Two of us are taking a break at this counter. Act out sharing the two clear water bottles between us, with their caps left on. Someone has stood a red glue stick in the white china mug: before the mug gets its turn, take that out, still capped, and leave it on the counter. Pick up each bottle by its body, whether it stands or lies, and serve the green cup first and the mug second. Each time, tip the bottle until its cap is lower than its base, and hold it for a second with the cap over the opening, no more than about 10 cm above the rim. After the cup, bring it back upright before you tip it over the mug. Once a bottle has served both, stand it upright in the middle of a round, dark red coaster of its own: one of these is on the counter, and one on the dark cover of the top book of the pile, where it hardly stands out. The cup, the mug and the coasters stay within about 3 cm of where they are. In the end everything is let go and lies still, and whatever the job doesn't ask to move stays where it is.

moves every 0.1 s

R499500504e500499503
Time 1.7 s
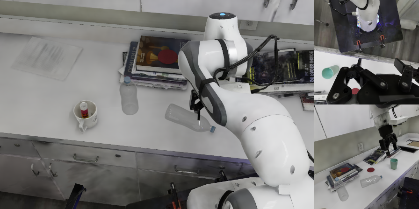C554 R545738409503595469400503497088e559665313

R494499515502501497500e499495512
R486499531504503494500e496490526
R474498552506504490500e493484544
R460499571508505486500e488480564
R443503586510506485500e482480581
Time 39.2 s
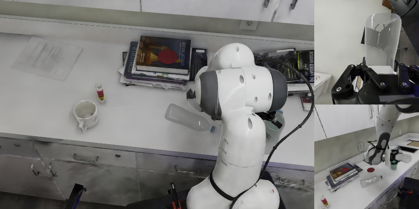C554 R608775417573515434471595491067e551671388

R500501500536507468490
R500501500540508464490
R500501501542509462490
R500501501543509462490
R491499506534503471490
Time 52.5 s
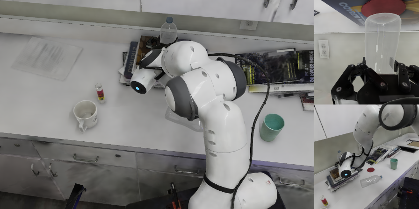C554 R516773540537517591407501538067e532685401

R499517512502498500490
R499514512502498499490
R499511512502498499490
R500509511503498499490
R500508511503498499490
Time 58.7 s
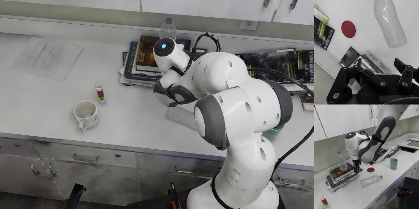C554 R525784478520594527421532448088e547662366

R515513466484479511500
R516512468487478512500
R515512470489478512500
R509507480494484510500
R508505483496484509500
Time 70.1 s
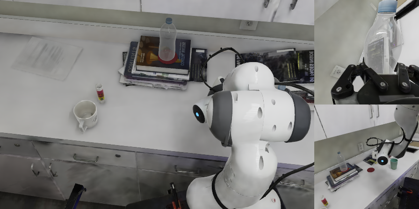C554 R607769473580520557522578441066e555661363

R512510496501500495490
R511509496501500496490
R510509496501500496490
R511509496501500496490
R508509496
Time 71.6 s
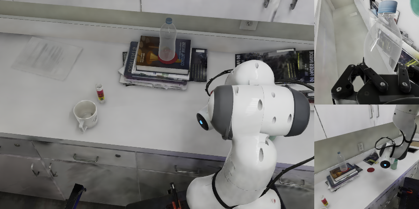C554 R611770472581512557471594520066e556662368

R501507497
R501507497
R501507497
R501505498
R500503499
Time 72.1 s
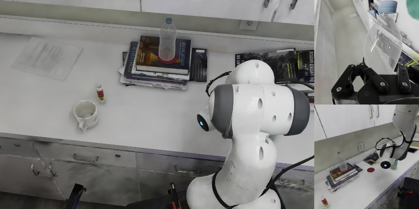C554 R612772471581513557471593521066e556662369

hold
hold
hold
hold
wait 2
R500499500485497490490
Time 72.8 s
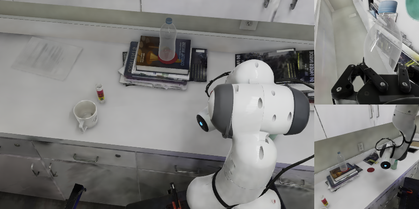C554 R611772471581513557472594519066e556662369

R500499501471495480490
R500499500460493472490
R500499500455493468490
R500500500453492467490
R500500500451492467490
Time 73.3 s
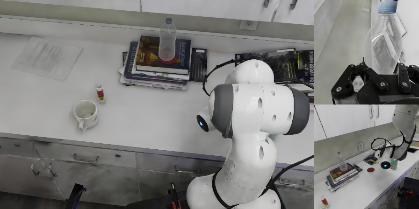C554 R611772471581512557506595471066e556662369

R486501501460492472490
R471503502469491479490
R458504502476490484490
R450504501479490485490
R448503498481491485490
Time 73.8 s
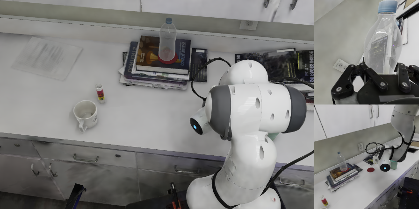C554 R600773473576513564536574443066e554662369

R449501497482492485490
R450500496483492485490
R451500496483492485490
R452499496484492484490
R452499496484493484490
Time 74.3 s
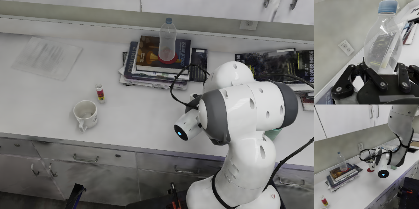C554 R581775474569513571556553436066e550662369

R452499496484493484490
R452500496484492484490
R452501496485492483490
R452501496485492483490
R452502496485493482490
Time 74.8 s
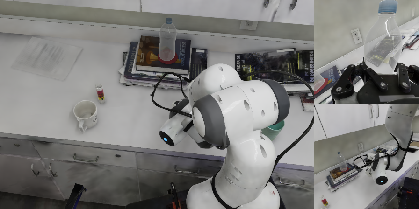C554 R562775475561513578573527438066e546662368

R452503496485493482490
R452504498486493482490
R451504499487493483490
R451504501490494488490
R450504501494494493490
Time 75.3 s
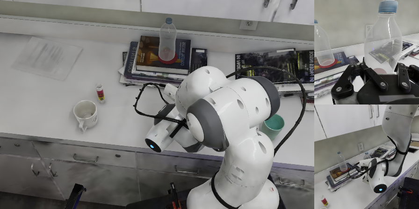C554 R544775474553512584584504446066e542663369

R450504501496495496490
R450504500497496498490
R450505500498496499490
R450504500498496499490
R450505500498496498490
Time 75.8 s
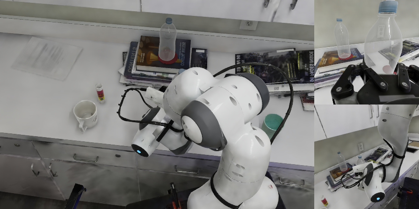C554 R526775474545512589589501455066e538664371

R450505500497496498490
R450505499495495493490
R450504499493494488490
R450504499492494483490
R449504499491494481490
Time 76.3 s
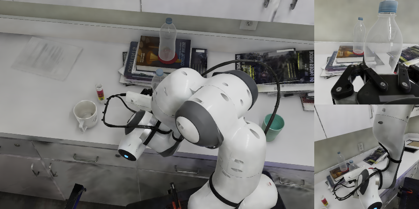C554 R507776474535512593593489466066e534666374

R449504498491494480490
R449505498491494479490
R450505498491493479490
R450505498491493478490
R449504498492493478490
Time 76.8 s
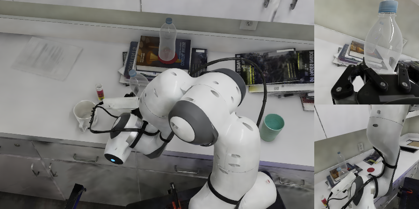C554 R489776473527512596590462480066e530669377

R449504498493493478490
R448504498493493478490
R447505499494492478490
R462504500495495484490
R464504501496495485490
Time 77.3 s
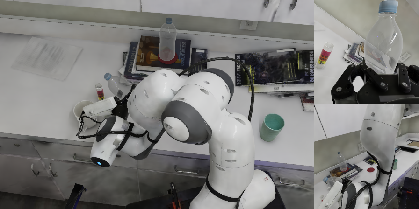C554 R472776472520513597580441492066e525672379

R467504501496495485490
R466503501497495485490
R473503500498496489490
R475503500498496491490
R478503500498497491490
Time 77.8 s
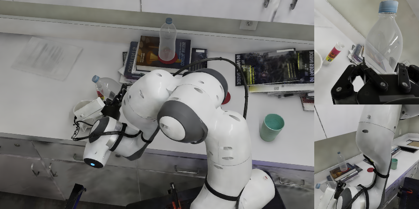C554 R464776472516514598572430498066e522674381

R479502501499497492490
R480502501499497492490
R481502500499497493490
R482502500499498493490
R483502500499498494490
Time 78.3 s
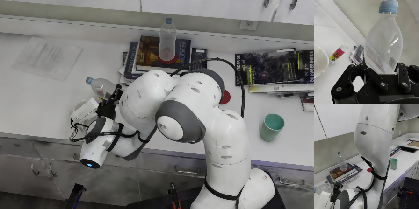C554 R459776472514513598567426501066e521675381

R483502500499498494490
R486502500499498495490
R489502501497496477490
R491502501495494459490
R492502501493493445490
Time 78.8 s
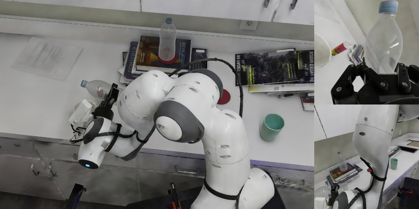C554 R457776472512514598546412506066e520675382

R493501501492492439490
R494501501492492436490
R495501501492492435490
R495501501494494453490
R495501501496497472490
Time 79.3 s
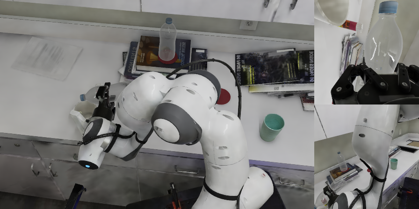C554 R456776472513513598477404516066e519675381

R495501500498499486490
R495501500498499493490
R496501500499500495490
R496501501499500497490
R496501500
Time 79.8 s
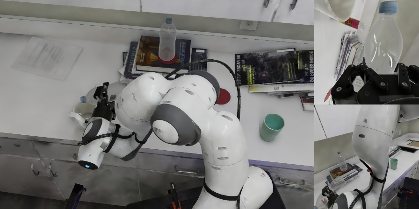C554 R455776472513512598469406516066e518675380

R497502500
R499503500
R501504500
R501504500
R501503500
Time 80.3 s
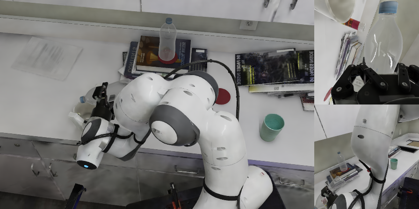C554 R455776472513513598469407516066e517676380

hold
hold
hold
hold
R501499500502502517490
R501499500504504534490
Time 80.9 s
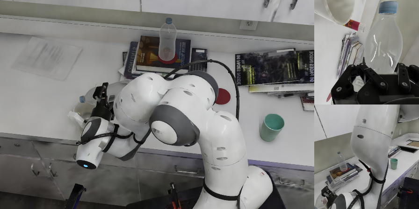C554 R454777472513514598476404517066e517676380

R501499500506506548490
R501500500507507555490
R501500500507508558490
R501500500507508559490
R508501501505508545490
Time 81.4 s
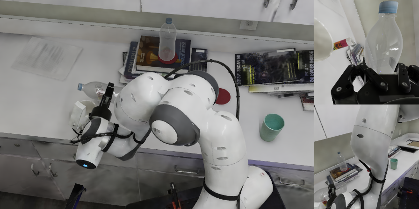C554 R455776472513513598540409507066e518676380

R516503503503507530490
R529505505503508521490
R540506507503510518490
R548507507503511518490
R553505507504511517490
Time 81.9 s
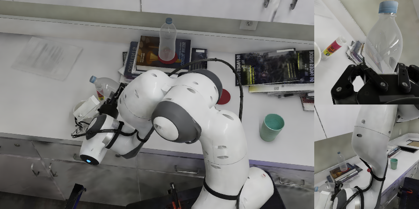C554 R465779475521515597563422499066e519676382

R554503506506511517490
R555500505506511516490
R555497504507512516490
R555495504508512516490
R555493504509512516490
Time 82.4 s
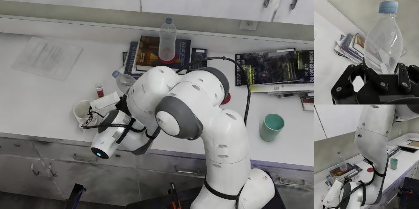C554 R483783479533516593575435485066e523675384

R556493504509512516490
R556493504509512515490
R556493504509512515490
R555493504510511515490
R555494504510511515490
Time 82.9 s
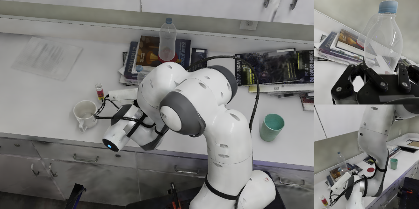C554 R502784483544515588581451468066e526675386

R554495503510511514490
R554495503510511514490
R553495504510511514490
R553496504511511514490
R553496504511512515490
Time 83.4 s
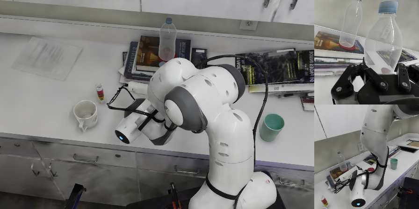C554 R521785487555514582581468451066e530675388

R552497504511511515490
R551499504511511514490
R551500504511511514490
R550500505511511514490
R550502506512511514490
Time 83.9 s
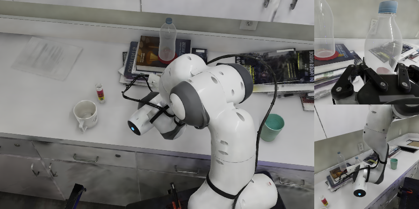C554 R540786490565513575576486437066e535675390

R549502507511511512490
R548503509509511510490
R547505510507510507490
R547507511505510504490
R547509511503510503490
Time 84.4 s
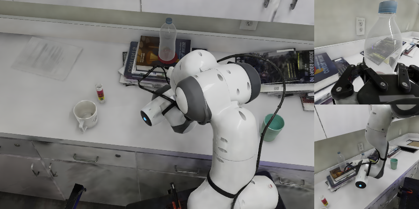C554 R558786493574513566567497426066e539676393

R547511511502509502490
R547512511502509502490
R545512511502509502490
R533510509502507502490
R526513508502506502490
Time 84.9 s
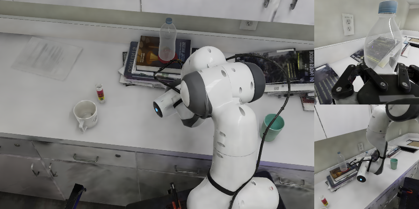C554 R574789497581513558559497419066e542679397

R520515506502505502490
R518517505502505501490
R515515503502504501490
R510516502503503501490
R506515501503502502490
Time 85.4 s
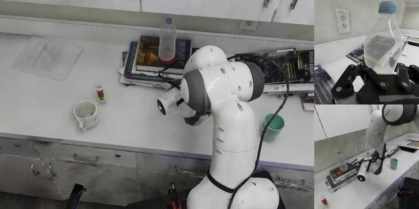C554 R579793498583514554555497417066e543682401

R503514500503501501490
R503512499503501501490
R503509499503501501490
R503509500503501501490
R503509500503501501490
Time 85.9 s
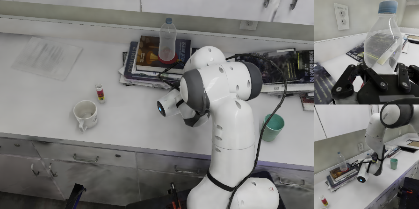C554 R579797498583515554555497416066e543685404

R503508499503500500490
R503506499503500500490
R503503499503500500490
R503503499503500500490
R503503499503500500490
R503503499503500500490
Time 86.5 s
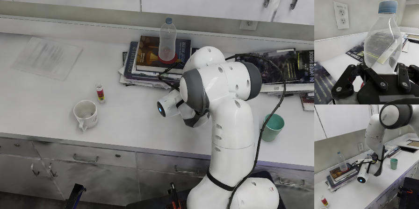C554 R579798498583515554554498416066e543686404

R502503499
R502503500
R501503500
R501503500
R501503500
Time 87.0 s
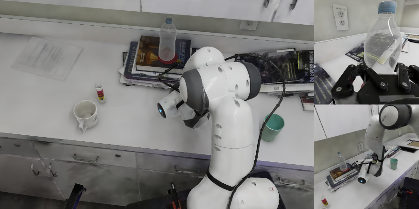C554 R580798498583513554554500416066e543686405

R500503500
R500503500
R500503500
R500503500
R500503500
R500503500
R500503500
R499503500
R499503499499500501522
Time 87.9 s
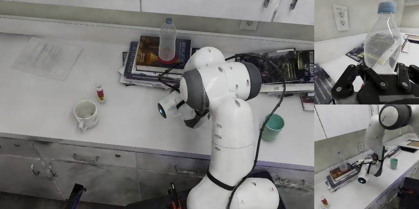C554 R580798498583512554555500416066e543686405

R499503499499500501522
R499503499499500501522
R499501500500500501515
R497496503500500501505
R497493504
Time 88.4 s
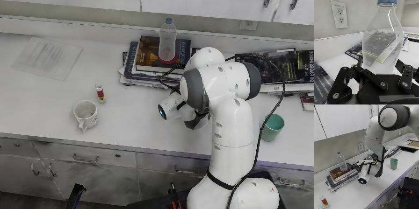C554 R580801498583513554554500416088e543687406

R497493503
R499494501
R500495499
R500496498
R500497497
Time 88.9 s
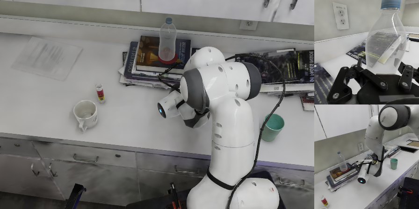C554 R580800499583513554554501416088e543687406

R501498497
R496498492
R491498489
R482497483
R474495479
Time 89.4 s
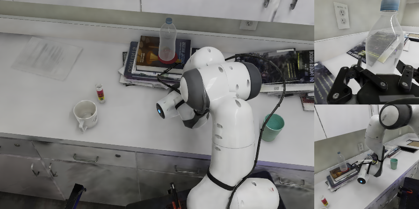C554 R577799497583515554555500416088e543686405

R478494482
R478492481
R482491481502501497500
R484491481502502497500
R487492484502502497500
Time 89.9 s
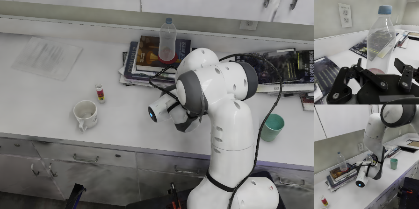C554 R569799493582516555556500417088e540684402

R489492486502502497500
R491492487502502497500
R492492487502502497500
R492492488502502497500
R492492488502502497500
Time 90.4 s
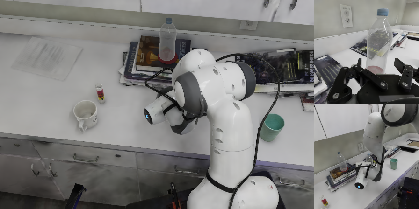C554 R565798490582516555556499417088e538683401

R492492488502502497500
R493492489502502497500
R495493491502502497500
R498493492502502498500
R500493493502502498500
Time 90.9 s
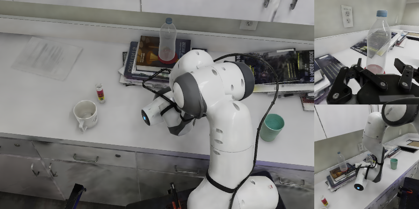C554 R563798489582516555556499417088e537683400

R501493493502503497500
R500494493502503497500
R499496495502502498500
R498498497
hold
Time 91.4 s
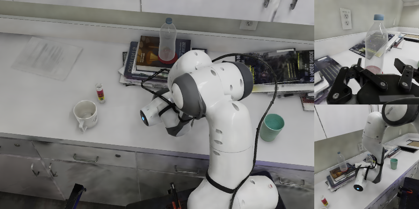C554 R563796487583514554555499416088e537683400

hold
hold
hold
hold
hold
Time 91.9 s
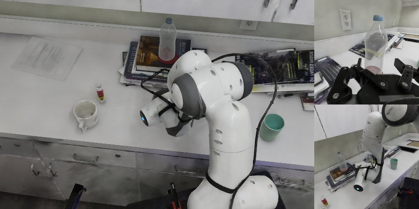C554 R563796487583513554554500416088e536683400

hold
hold
hold
hold
hold
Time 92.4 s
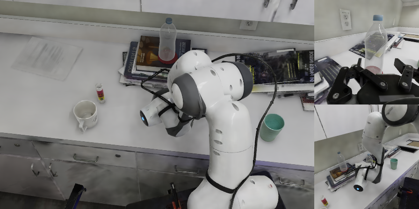C554 R563796487583513554554500416088e536683400

hold
hold
hold
hold
hold
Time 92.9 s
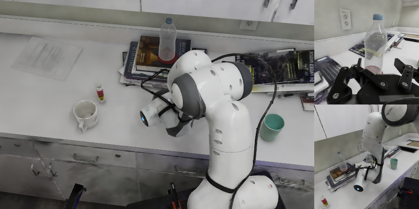C554 R563796487583514554554500416088e536683400

hold
hold
hold
hold
hold
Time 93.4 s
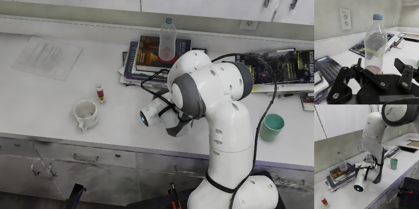C554 R563796487583514554554500416088e536683400

done
